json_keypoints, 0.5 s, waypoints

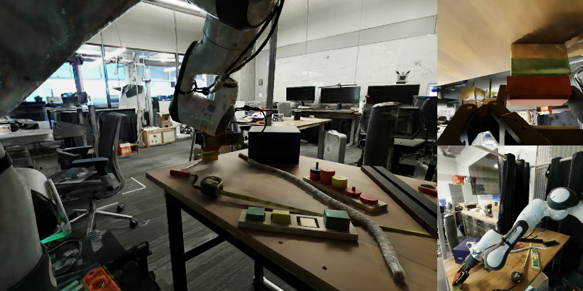R 627 422 58, 31 62 -72, -89 45 1, 64. Camera 62 -300 259, 63 75 -21, 76 -65 -2
{"arm": {"points": [590.5, 347.1, 144.6, 664.8, 402.6, 57.7, 590.0, 440.5, 58.4]}}

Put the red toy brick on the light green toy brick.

{"arm": {"points": [588.3, 350.7, 145.8, 644.3, 417.8, 60.7, 605.3, 436.6, 60.9]}}
